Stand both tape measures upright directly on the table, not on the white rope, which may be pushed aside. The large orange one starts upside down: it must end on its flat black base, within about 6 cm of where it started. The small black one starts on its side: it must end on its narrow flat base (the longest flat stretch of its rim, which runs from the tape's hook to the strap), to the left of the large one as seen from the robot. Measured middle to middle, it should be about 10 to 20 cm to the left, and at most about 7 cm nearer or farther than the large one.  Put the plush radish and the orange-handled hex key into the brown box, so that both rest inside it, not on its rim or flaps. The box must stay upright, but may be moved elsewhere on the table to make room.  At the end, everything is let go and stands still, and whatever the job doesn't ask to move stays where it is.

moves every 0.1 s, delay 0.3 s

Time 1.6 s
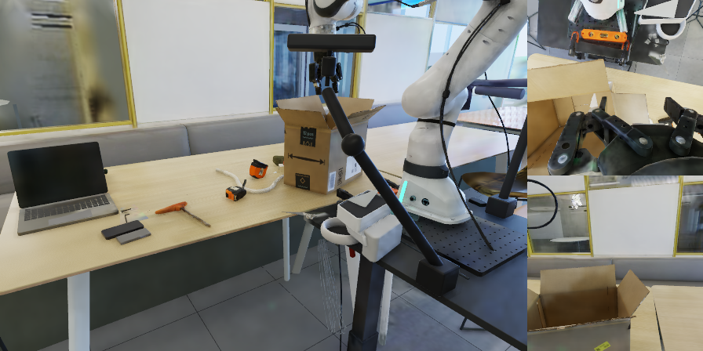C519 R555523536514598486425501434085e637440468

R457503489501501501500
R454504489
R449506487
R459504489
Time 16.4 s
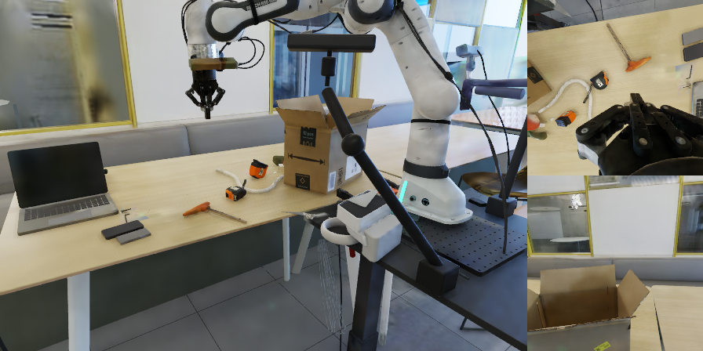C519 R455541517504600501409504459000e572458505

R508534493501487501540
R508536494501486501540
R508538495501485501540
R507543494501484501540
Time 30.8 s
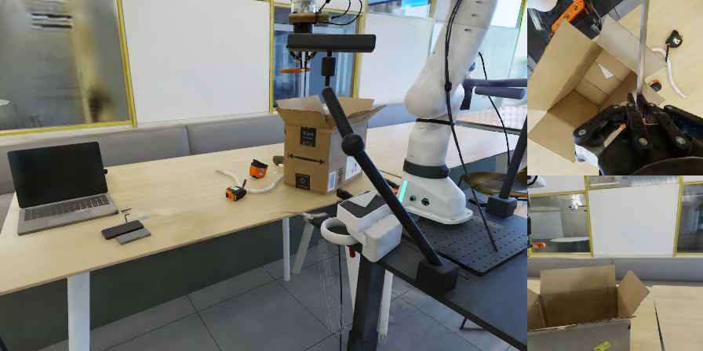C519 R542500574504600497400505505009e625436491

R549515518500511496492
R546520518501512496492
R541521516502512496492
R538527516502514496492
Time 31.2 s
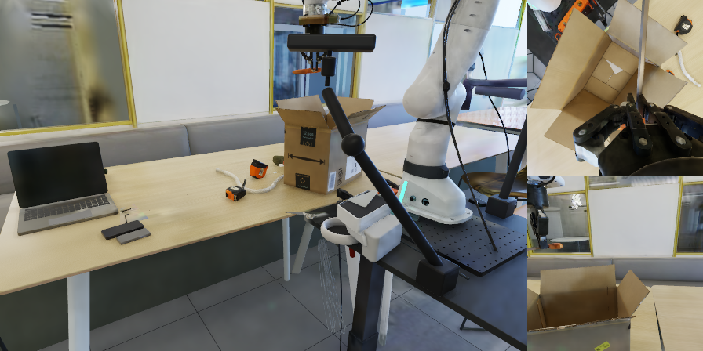C519 R554502582505600495401506516009e626436491

R535533515503515497492
R533535514503515497492
R531540513503516496492
R529543512502517496492
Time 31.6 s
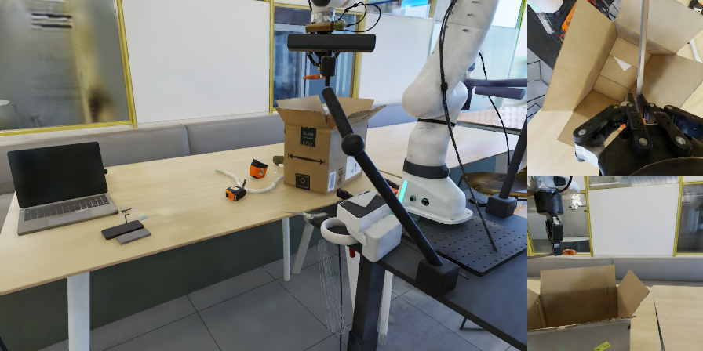C519 R563509587506600494404508526009e627436492

R527546512502517496492
R522536509502513496492
R521537509502513496492
R521539509502513496492
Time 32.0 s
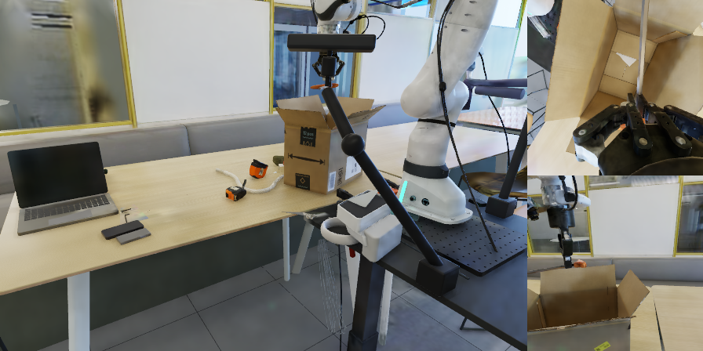C519 R569520591507600494409509540009e627436493

R522544510502514496492
R520536508502512497492
R519538507502511496492
R518540507502510496492
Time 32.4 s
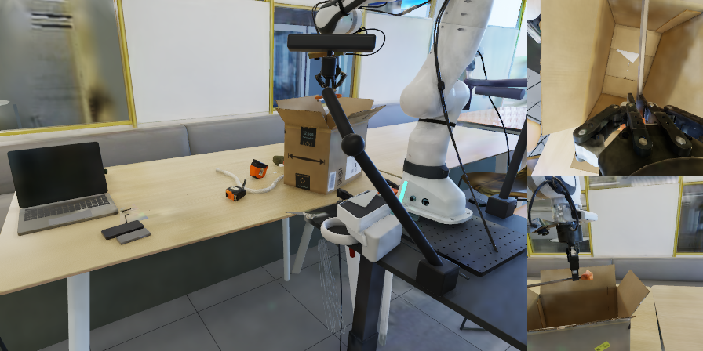C519 R573531594508599493414510550009e625436495

R518545507502511496492
R516536504501508497492
R515538504501507497492
R514540503501506497492
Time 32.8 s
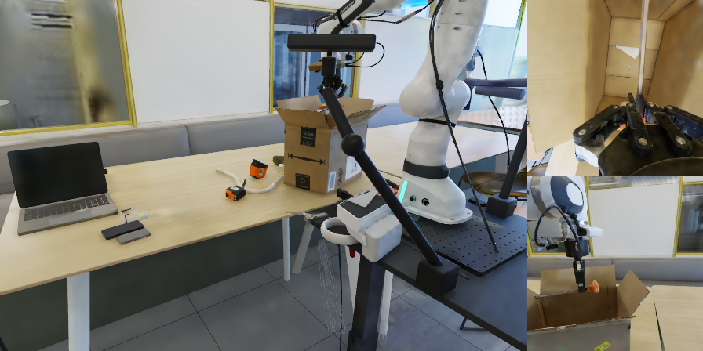C519 R575542596508599493419511558009e623436499

R513546503501506497492
R512536501501505497492
R510538501500504497492
R509540501501503497492
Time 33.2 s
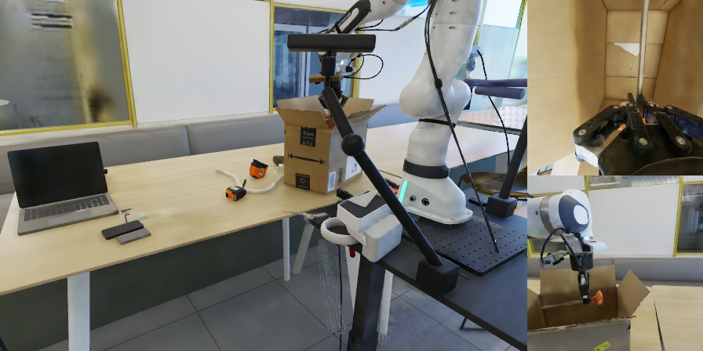C519 R577553598508599493422511561009e620437504

R508545501501503497492
R508550499500503497492
R508553499500502497492
R507553499500502497492
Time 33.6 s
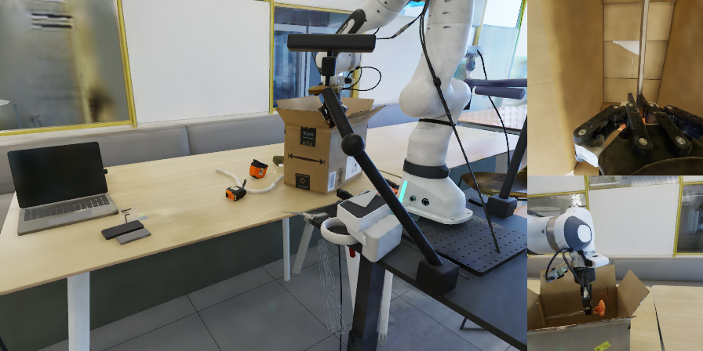C519 R578565599509599492423512563009e616439510

R507538499500502498492
R506537499
R506538499500502498492
R505539499
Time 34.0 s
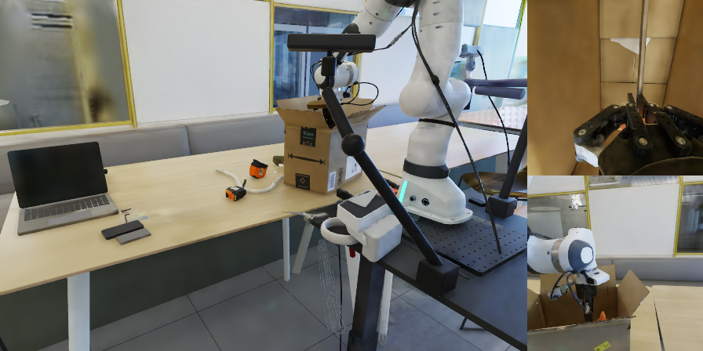C519 R578580599511599492424514563009e612442517

R505545499
R504548499
R504535499
R503533499
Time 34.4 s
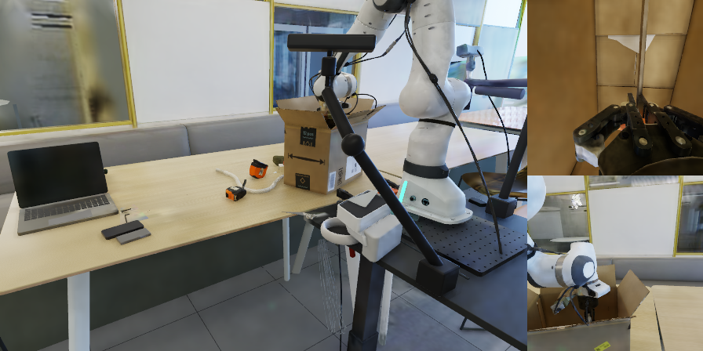C519 R578590599512599492424514563009e607446524

R501529500
R500528501
R500521500
R500519500
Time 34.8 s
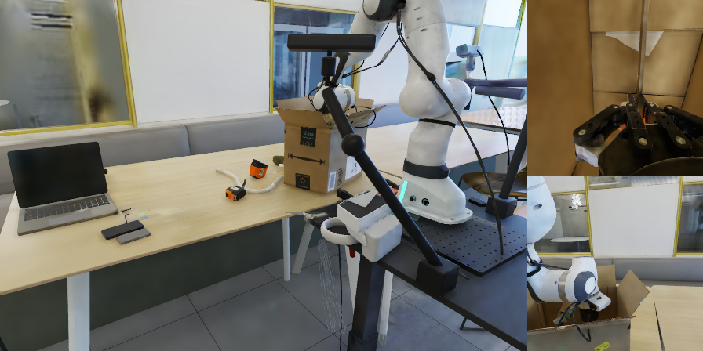C519 R579601599512599492424515563009e603450530

R500516499
R499515499
R500514499
R500513499
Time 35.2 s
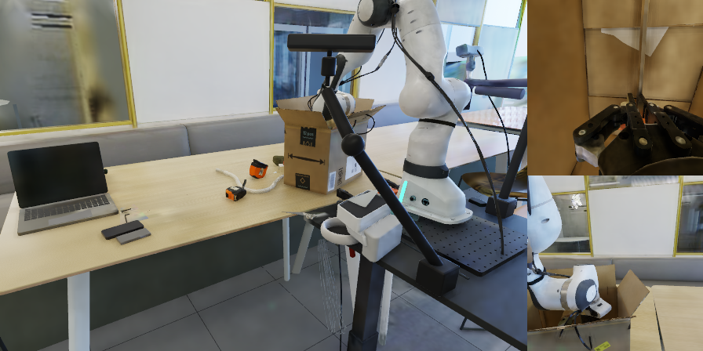C519 R579607599513599492424515563009e601454534

R500512498
R500511498
R500511498
R500508498
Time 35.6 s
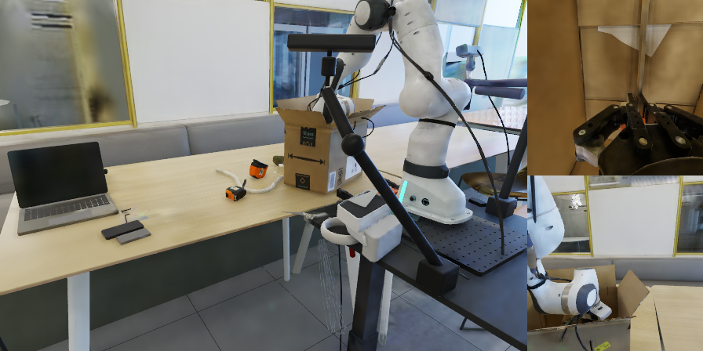C519 R579611600513599492424515563009e599456536

R500505498
R500504498
R500503497
R501503497
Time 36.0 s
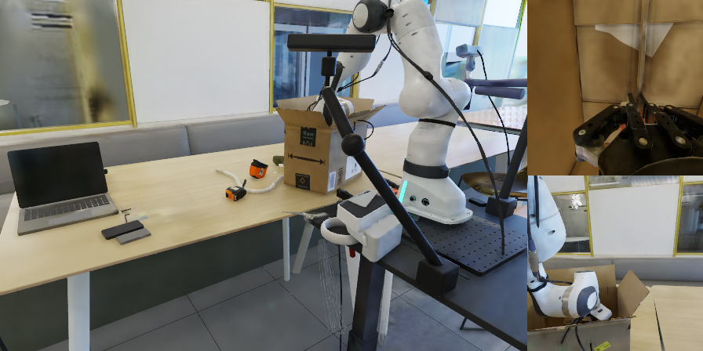C519 R579613600513599492424515563009e599457537

R501503497
R502503497
R502503498
R502502498
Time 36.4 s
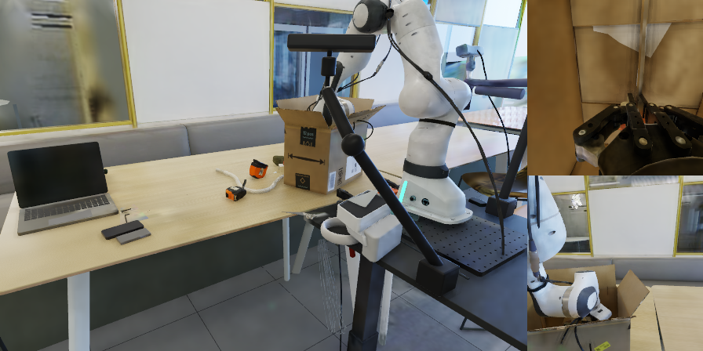C519 R578613600512599492425515564009e599457538

R501501498
R501501498
R501501498
R501501498499500500524
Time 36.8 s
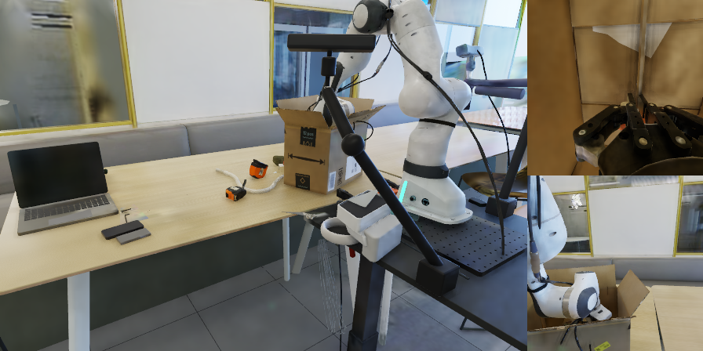C519 R578614600512599492425515564009e599458538

R501501498499500500524
R501500498499500500523
R500498500500499500515
R499495502500499500506
R498494503
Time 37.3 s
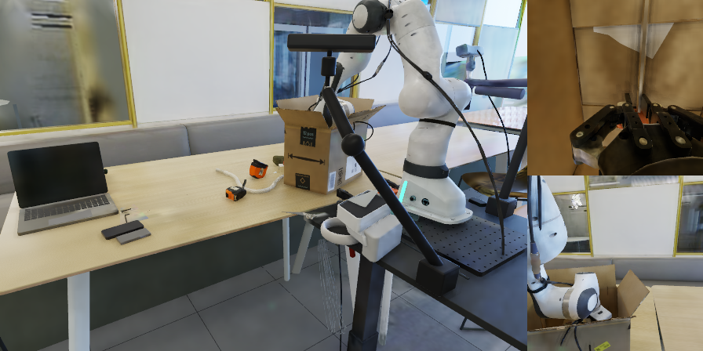C519 R579615598512599491425516565026e599458538

R499494503
R499494502
R500495500
R501496499
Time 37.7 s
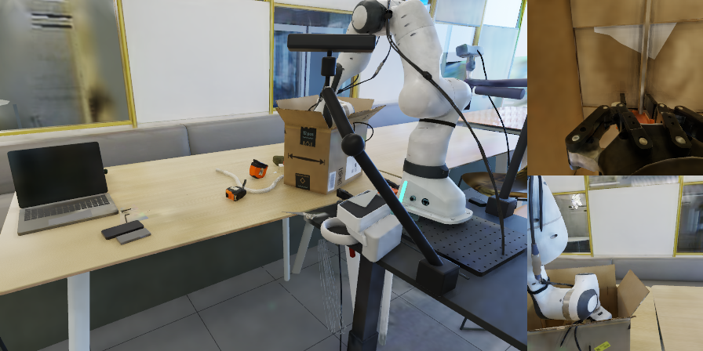C519 R579615599512599491425515565033e599458539

R501496498
R502497497
R502484497
R502470497
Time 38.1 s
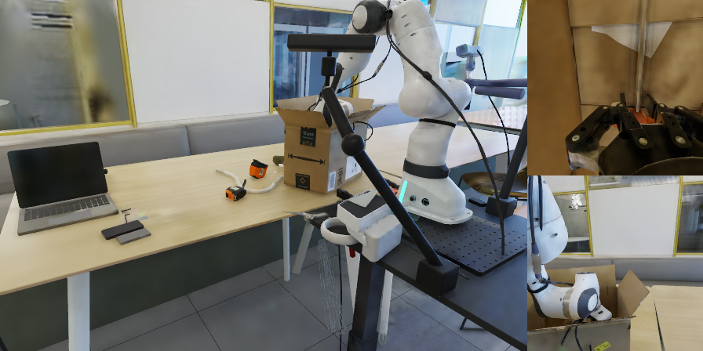C519 R578614600512599491425515564033e599458538

R502458497
R503451497
R505448495
R506449494
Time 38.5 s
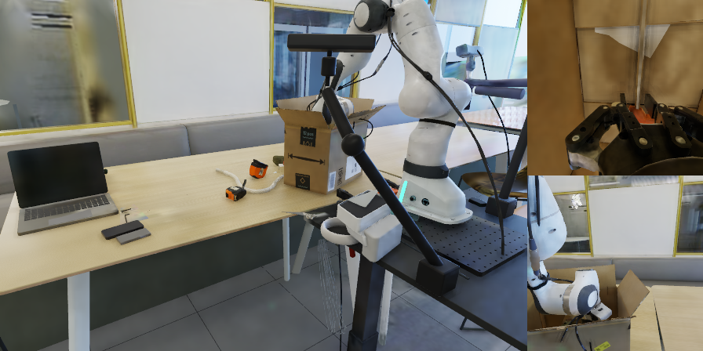C519 R578609600512599490425516564033e601455535

R508445494
R508441494502500499500
R508433495
R508427494503500500500
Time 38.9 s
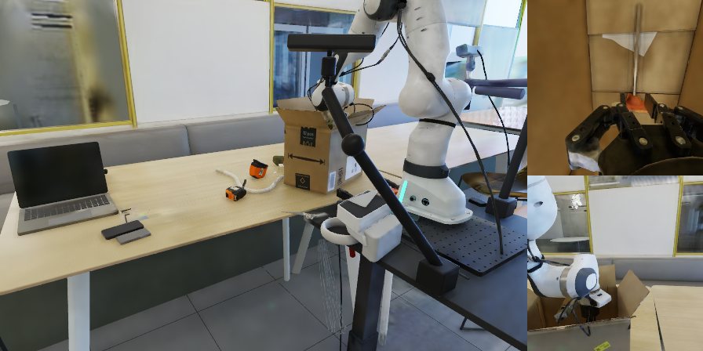C519 R577593600511599490425515564032e606448527

R507423494
R507422495503500500500
R506423496
R505424498
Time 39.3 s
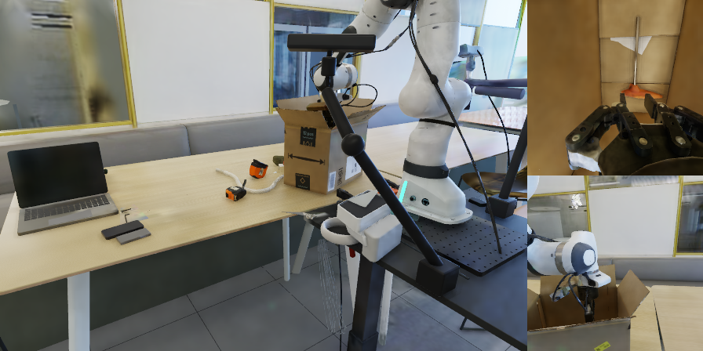C519 R578572599511599490425514564032e614441515

R501427503
R498430507502499498500
R485440517499499493500
R472450527496498489500
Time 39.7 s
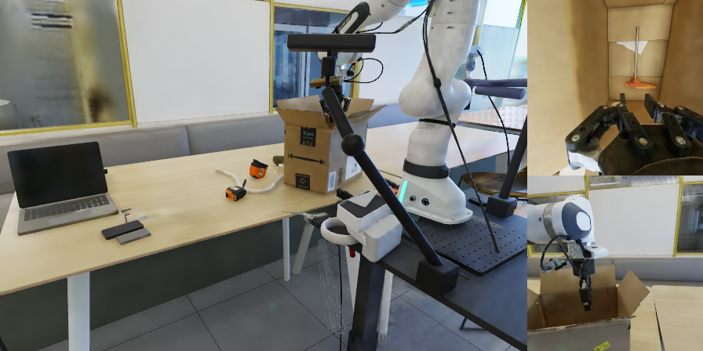C519 R579548597510599491425513565032e621437503

R463465534494499487500
R457478540494500486500
R455488544494501486500
R466498539496501488500
